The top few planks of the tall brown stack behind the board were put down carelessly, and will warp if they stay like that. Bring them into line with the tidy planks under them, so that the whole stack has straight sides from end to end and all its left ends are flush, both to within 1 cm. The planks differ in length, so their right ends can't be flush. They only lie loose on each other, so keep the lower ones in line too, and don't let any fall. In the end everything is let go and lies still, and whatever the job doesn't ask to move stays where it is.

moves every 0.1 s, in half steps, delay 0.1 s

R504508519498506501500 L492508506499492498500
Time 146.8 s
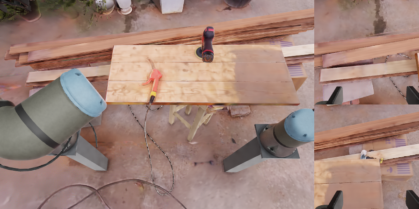C563 R652619411503587549600500495088 L368622416501589546600499500087

R505516538497512503500 L485516513497486497500
R509530572494520507500 L470530523493474494500
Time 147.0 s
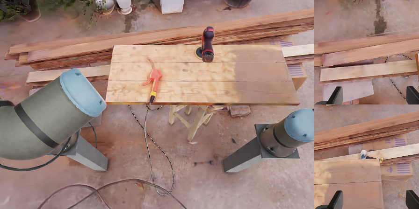C563 R653620413503588548600500493088 L367623416500589546600498503087

R511536589492526508500 L462538530492466492500
R518554620489536510500 L451554540491452487500
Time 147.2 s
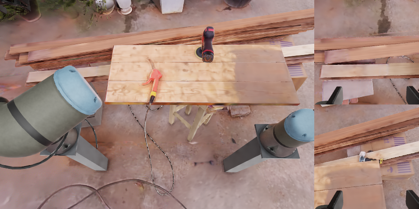C563 R653623419505589546599502487088 L364625419498590544599496512087

R518562636487542511500 L446564544489446487500
R520574645487544511500 L444572546487442486500
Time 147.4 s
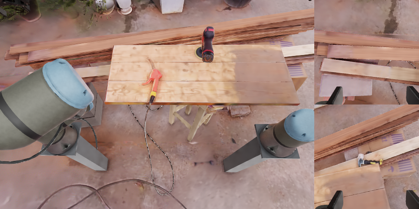C563 R655628430507590542597504475088 L359630422495591540596493527087

R519574641486544513500 L444574546487442486500
R519580634486546513500 L446576544489442485500
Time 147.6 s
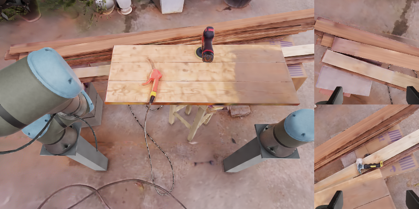C563 R657637447509593536590507458088 L353639428492594534586490549087

R519580632486546513500 L446580543489442485500
R518586628485546513500 L449582541487442486500
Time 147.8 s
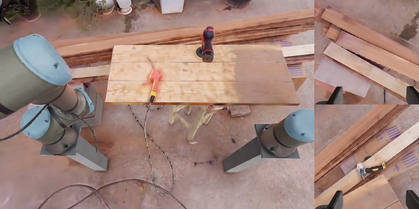C563 R658642456510595531585508448088 L349644431491595530578488561087

R517588626486544513500 L449584539487442486500
R516592619485544513500 L451584540487442486500
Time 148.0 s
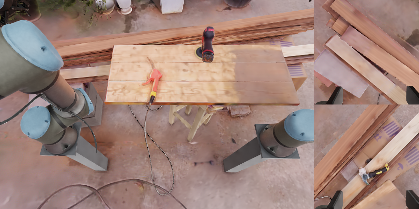C563 R660650468510596525576509436088 L344652434490597524565488575087

R515594615487544511500 L452588538489440487500
R517598609485546513500 L454592538487440486500
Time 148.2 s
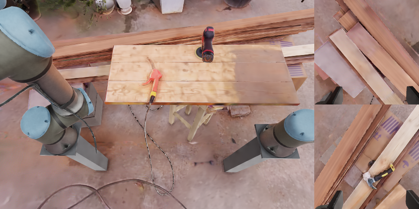C563 R661658479510598519566508425088 L340660438490598518549489586087

R515602607485546513500 L457594535489442487500
R514606602485546513500 L459596533487442486500
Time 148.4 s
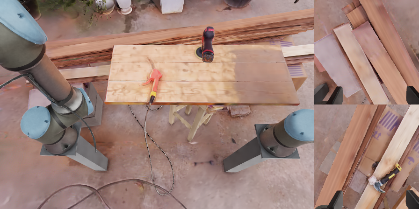C563 R663667489508599514554507416088 L336669441491599512531491595087

R513608598487544511500 L459600531489442487500
R511596581487540511500 L466590529489448487500
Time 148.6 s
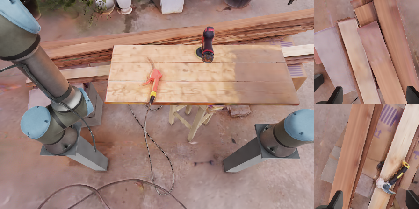C563 R664677499506600508540505409088 L332678444494600507512494599087

R510584568489534510500 L472580524492456490500
R507564549492524508500 L479556518494468492500
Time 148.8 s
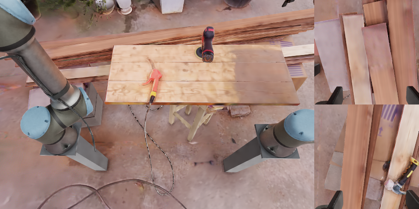C563 R665685506503600503528502404088 L329686446497600503496497600087

R506550536495518505500 L485546513495476495500
R504526517497510503500 L492522508497488497500
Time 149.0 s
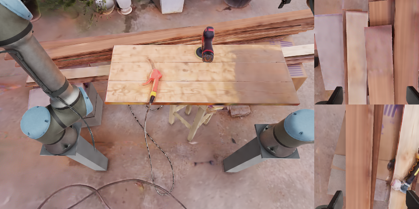C563 R666691510501600501521501402088 L327691448499600501486499599087

R502512507 L497510503
hold
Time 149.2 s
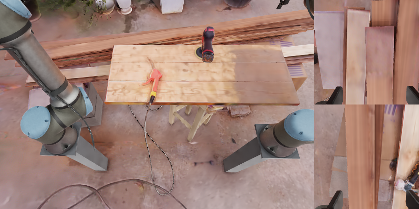C563 R666693512500600500518500402088 L327693449500600500482500598087

hold
hold
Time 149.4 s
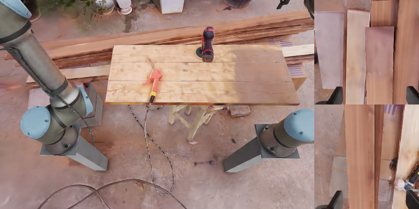C563 R666693512500600500518500402088 L327693449500600500482500598087

R499520504 L489520502
R498540510 L479540503
R498574516 L459574507
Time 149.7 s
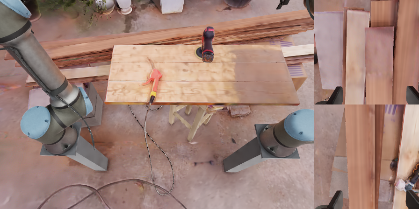C563 R666695512500600500518500402088 L326695449500600500482500598087

R497594520 L449596508
R495608521 L440610508
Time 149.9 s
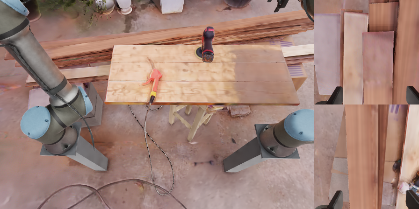C563 R666704515500600500518500402088 L320704450500600500482500598087

R494608523 L443610507
R494594517 L458596504
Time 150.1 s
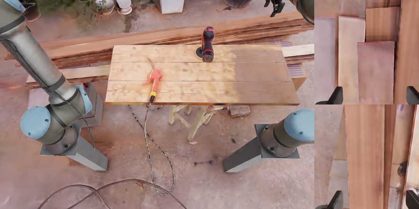C563 R666712516500600500518500402088 L316712451500600500482500598087

R495580511 L473582502
R497556505 L489558502
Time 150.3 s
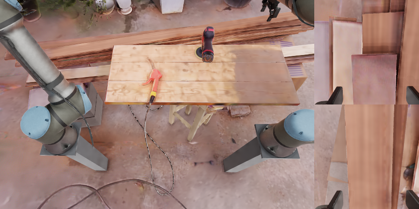C563 R665722518500600500518500402088 L312722451500600500482500598087

R498546501 L496546499
R498524500 L500524498
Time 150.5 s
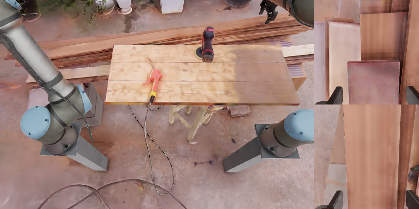C563 R665726518500600500518500402088 L311725451500600500482500598087

R498510500 L500512498
R498502500498498500476 L500502498500498500476
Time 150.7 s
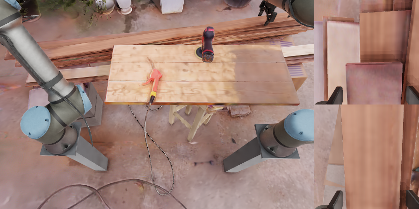C563 R665727518500600500518500402088 L312727451500600500482500598087

R498500500498498500476 L500502498500500500476
R498500500500498500477 L500502498500500500477
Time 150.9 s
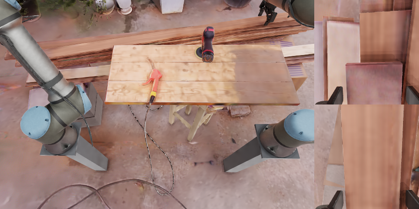C563 R665728518500600500518500402080 L312728451500600500482500598080

R500500500500500500490 L500500500500500500491
R500500500500500500490 L500500500500500500491
